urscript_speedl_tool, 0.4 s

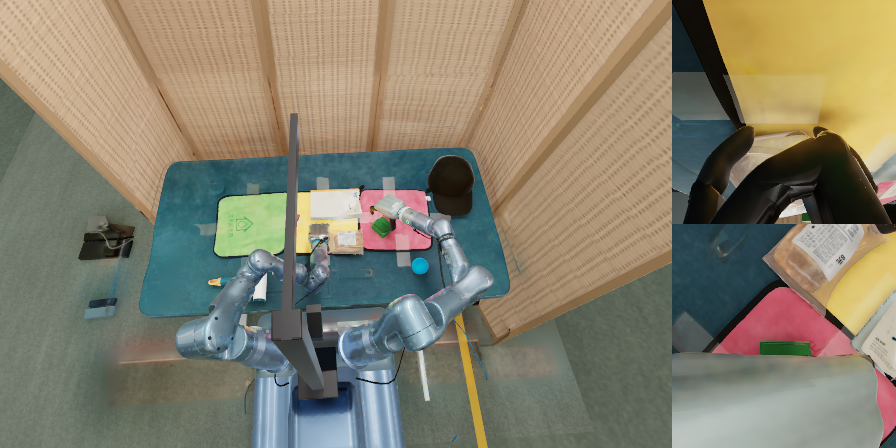R 175 1177 666, -20 96 -19, -69 0 73, 89, tips -17 80 132, -25 154 137, -35 86 99, -47 84 79, -64 80 72. L -38 1245 607, 53 85 0, -1 1 100, 44, tips 30 92 115, 50 131 130, 46 83 83, 57 81 65, 70 83 52. Camera 1265, 0 87 49, 100 0 0

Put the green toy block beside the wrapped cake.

speedl(in_tool([-0.006, 0.000, 0.022, 0.00, 0.00, 0.00]), a=5) # right
rq_move(25) # right
set_thumb([0.000, 0.000, 0.000]) # right
set_index([0.000, 0.000, 0.000]) # right
set_middle([0.000, 0.000, 0.000]) # right
set_ring([0.000, 0.000, 0.000]) # right
set_little([0.000, 0.000, 0.000]) # right
speedl(in_tool([0.023, -0.013, -0.064, 0.01, 0.05, -0.01]), a=5) # left
rq_move(96) # left
set_thumb([0.000, 0.000, 0.000]) # left
set_index([0.000, 0.004, 0.001]) # left
set_middle([0.000, 0.000, 0.000]) # left
set_ring([0.000, 0.000, 0.000]) # left
set_little([0.000, 0.000, 0.000]) # left
